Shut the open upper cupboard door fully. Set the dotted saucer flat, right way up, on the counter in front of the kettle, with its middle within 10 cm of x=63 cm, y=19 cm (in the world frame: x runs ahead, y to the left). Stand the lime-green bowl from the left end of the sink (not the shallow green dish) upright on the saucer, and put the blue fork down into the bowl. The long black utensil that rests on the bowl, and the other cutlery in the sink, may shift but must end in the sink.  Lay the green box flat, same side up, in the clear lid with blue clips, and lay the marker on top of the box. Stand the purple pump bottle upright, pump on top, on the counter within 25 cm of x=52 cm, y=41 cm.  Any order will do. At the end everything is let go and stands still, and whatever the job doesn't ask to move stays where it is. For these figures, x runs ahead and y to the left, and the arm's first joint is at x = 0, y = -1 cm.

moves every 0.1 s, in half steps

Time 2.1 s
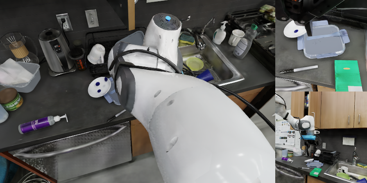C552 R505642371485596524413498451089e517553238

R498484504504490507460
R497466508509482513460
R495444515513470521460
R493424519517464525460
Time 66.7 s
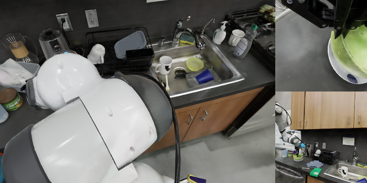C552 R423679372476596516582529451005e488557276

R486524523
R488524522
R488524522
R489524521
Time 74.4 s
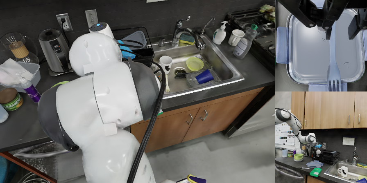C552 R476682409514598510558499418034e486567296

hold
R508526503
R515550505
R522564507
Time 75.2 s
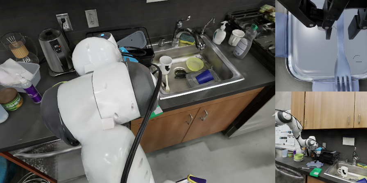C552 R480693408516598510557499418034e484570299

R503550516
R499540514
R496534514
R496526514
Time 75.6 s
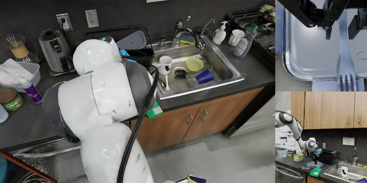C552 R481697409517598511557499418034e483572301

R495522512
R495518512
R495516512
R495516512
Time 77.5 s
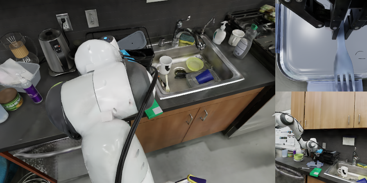C552 R480697411514599509558499418015e484574303

R503378497
R506400495
R509432492
R510464491
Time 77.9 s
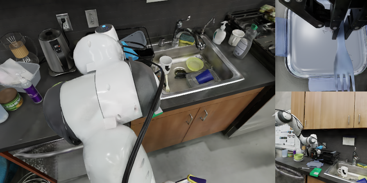C552 R479686411513599509557500418015e485570299

R512482492
R508488490
R503492492
R500492492
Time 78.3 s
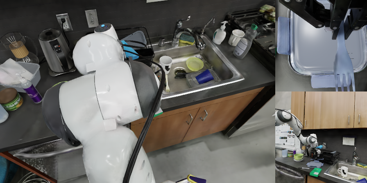C552 R481684411515598509557499418015e486569298

R500494494
R500496497
hold
hold
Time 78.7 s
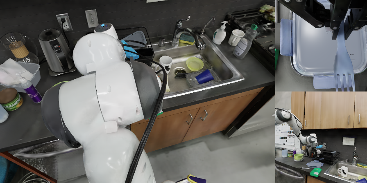C552 R481683410515598509557499418015e486568297

R500502503
R498502504
R500502506
R500502506
R500502506
R498502504
R500502503
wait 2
R475478496498506507490
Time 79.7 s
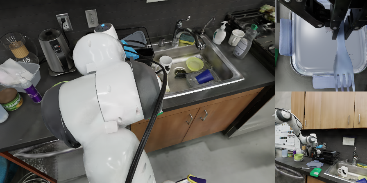C552 R481683410515598510557500418015e486568297

R448452490498512515490
R415422483496520525490
R387400473494528532490
R370392466492532539490
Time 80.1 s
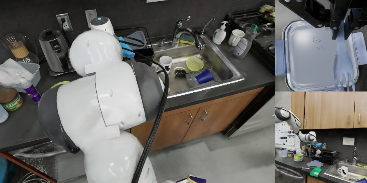C552 R470674409506599509549505413015e487566294

R366396462491534541490
R377416462489532539490
R389436466490532536490
R407452471491528532490
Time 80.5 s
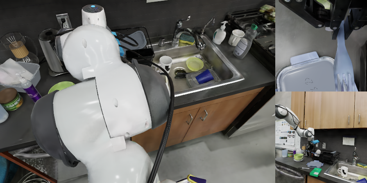C552 R453662405489599508532511406015e488562288

R408462472491526532490
R405466469491528532490
R415470471491524529490
R412472471493526531490
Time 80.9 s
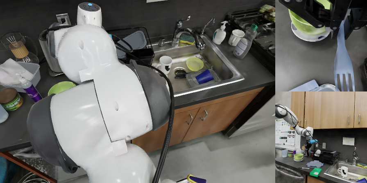C552 R440658402477597507518512402015e488561287

R408476470495528534490
R422480473496524531490
R420484467496526531490
R415486466495528534490
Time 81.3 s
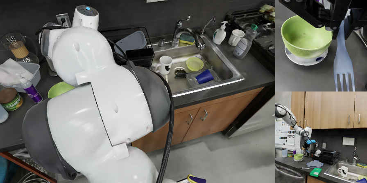C552 R428656399464593510504512401015e488560285

R428488471496524528490
R422488468494524529490
R418488469494528532490
R429488472496524528490
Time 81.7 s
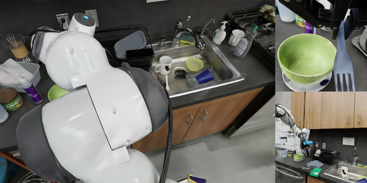C552 R416656396453587513490510401015e487560283

R427488469496526531490
R421488469494528532490
R432488472496524528490
R431500471496524528490
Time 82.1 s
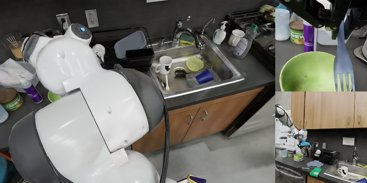C552 R405655393443580518476506403015e485560281

R426512472496526531490
R443512479497520524490
R460540485499512517490
R471562494499508511490
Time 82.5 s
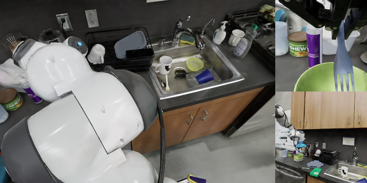C552 R396658388437574523466500406015e483560281

R483556502501504507490
R490564507
R492562510
R492556510
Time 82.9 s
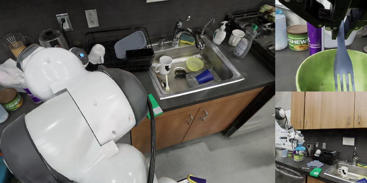C552 R396667387437574524464499407015e480562284

R492544512
R492536515
R491530516504500504490
R489524518504500504490
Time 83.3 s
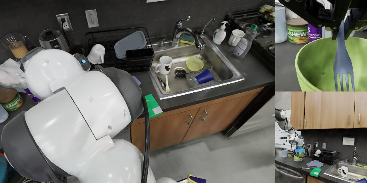C552 R396673387437574524464499407015e479564286

R489522518504498504490
R488518519504498504490
R488516519504498504490
R486518521504500504490
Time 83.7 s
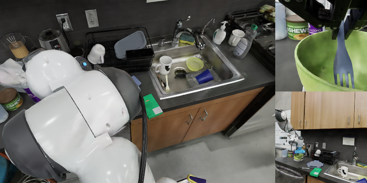C552 R396676386437574523464498407015e478565287

R486518521504500504490
R488514519504500504490
R489510521504498504490
R489504521504498504490
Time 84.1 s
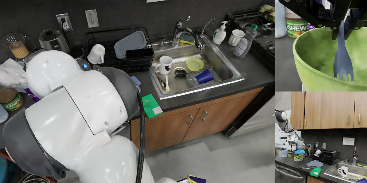C552 R396678387437574523464499407015e477566288

R489502521504498504490
R488500519504498504490
R486500518504498504490
R488500516
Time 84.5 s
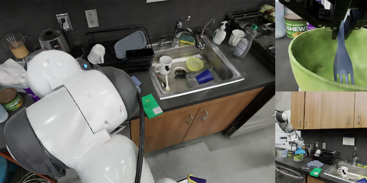C552 R396678388436573524464499407015e477566289

R492502512
R495502507
hold
hold
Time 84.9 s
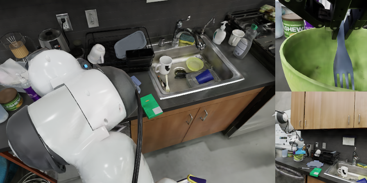C552 R395679390436572525464500407015e476567290

R499498496
R500496494
R502498496
R502498496
R502498496
R502498496
R502498496
R502498496
R502498496500500500514
R502498496500500500512
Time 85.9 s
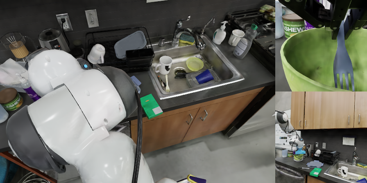C552 R394679389435572524464500407019e476567290

R503498497500500500512
R502498496
R502498496
R503498497
R502498496
R502498496
R502500496
R502500496
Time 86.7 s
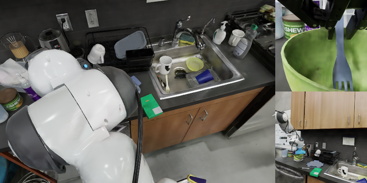C552 R395678389435572525464500407027e477567290

hold
R525474489
R548450481
R582428475497504497540
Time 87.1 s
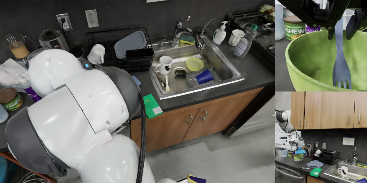C552 R397675388435572525464500407028e479565288

R609414469495506494540
R619438471489512491540
R618466472485516489540
R612494475482518486540
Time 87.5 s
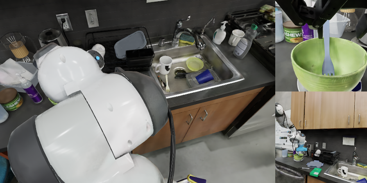C552 R414666386439575526459499409062e488558279

R577506481486514488532
R574514487485514486523
R577516493485516486514
R591518496484520485500
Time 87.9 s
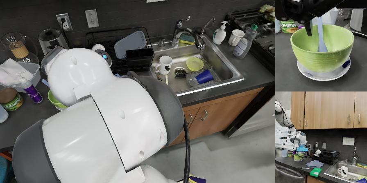C552 R425669384446580525453496412089e492556275

R569510499488516489500
R574508498488516489500
R577508498488516487500
R589512498487518485500
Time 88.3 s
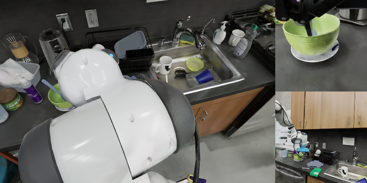C552 R435671383451584524448494415089e494555274

R569508499489516488500
R572508500488516489500
R578508500486518488500
R589512500487520485500
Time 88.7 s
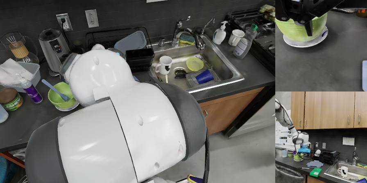C552 R448674382459588522441493420089e497555273

R569506502489516488500
R571508501489516488500
R576508501489518488500
R589512503487520485500
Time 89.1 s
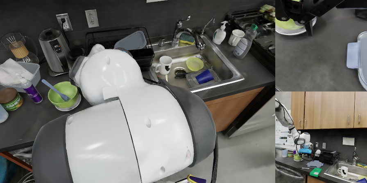C552 R459677381465592520435492425089e499554272

R571506504491516487500
R572506505491516487500
R576508504491518487500
R589510503488520484500
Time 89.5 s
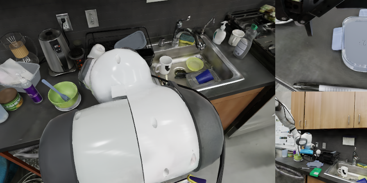C552 R471680380472595517429492430089e500554273

R569506505491516487500
R573506507491518487500
R576508507491518487500
R590512508488520484500
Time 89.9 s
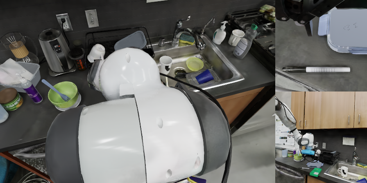C552 R481682379478597514424492435089e502554273

R573510510491516487500
R577512511489518485500
R581516513490518482500
R593520513488520481500
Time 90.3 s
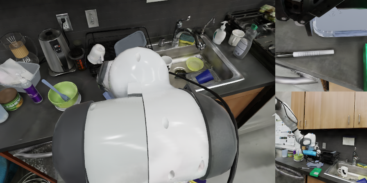C552 R493684377484598510420493441089e504554273

R573516518491518484500
R575516521491518484500
R574516525490516482500
R575514527490516482500
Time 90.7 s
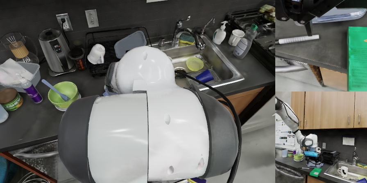C552 R503687376489599506415494447089e504555275

R572512529491516484500
R561510532494514484500
R552508531495512486500
R544506531495510486500
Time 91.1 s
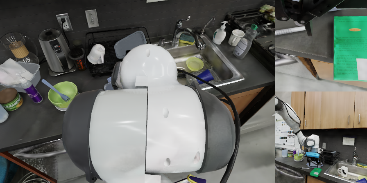C552 R510689375493600503413495451089e504555277

R541504530495508488500
R538502530495508488500
R538502530496508487500
R538502530496508487500
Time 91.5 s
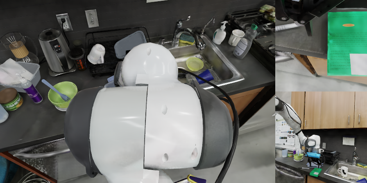C552 R513690375495600501412496453089e504556279

R537502529496508487500
R532502530498508489500
R527500530499506490500
R522498531499504490500
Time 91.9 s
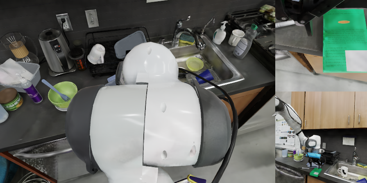C552 R515690375496600500411496455089e504556280

R520498531499504490500
R518498529499504490500
R518498529499504490500
R516498526499504493500
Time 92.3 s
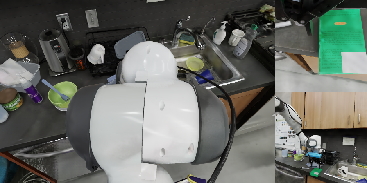C552 R517690377498600500410498456089e504557281

R510500520
R505500512
hold
hold
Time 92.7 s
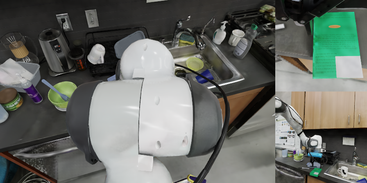C552 R518690379500600499410500457089e503558283

R497498497
R496498496
R496498496
R496498496
R496498496
R496498496
R496498496
R496498496
R498508491
R499518487
R499526487
R499534493
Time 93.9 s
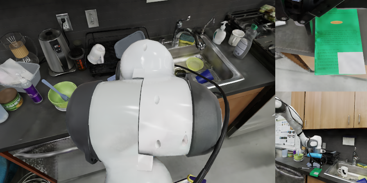C552 R518692378500600498410499457089e503558283

R500536500
R501540504
R501544507
R502546509
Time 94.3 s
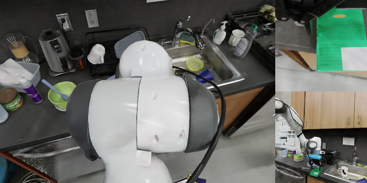C552 R517696376500600498410499457089e502558285

R504544510
R504542510
R504534510
R504526510
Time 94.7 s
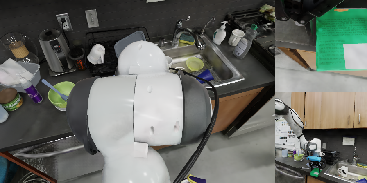C552 R517699377500600498409499458089e502560288

R504522510
R504518510
R501516510
R502514511
